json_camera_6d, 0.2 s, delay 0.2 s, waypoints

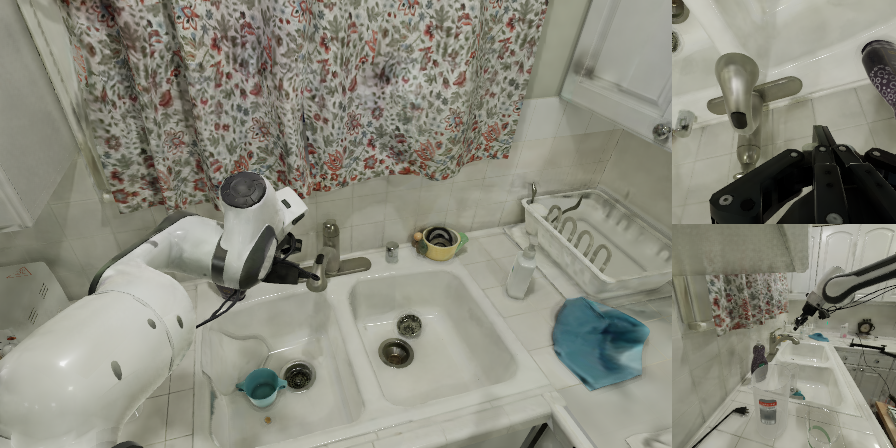R -133 68 916, 2 35 94, -100 -8 5, 0. Camera 893, 0 -80 -60
{"arm": {"position": [-0.133, 0.068, 0.916], "rotation": [-0.089, 0.935, -0.342, -0.996, -0.077, 0.048], "gripper": 0.000}}

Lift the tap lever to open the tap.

{"arm": {"position": [-0.088, 0.027, 0.961], "rotation": [-0.067, 0.962, -0.266, -0.997, -0.055, 0.052], "gripper": 0.000}}
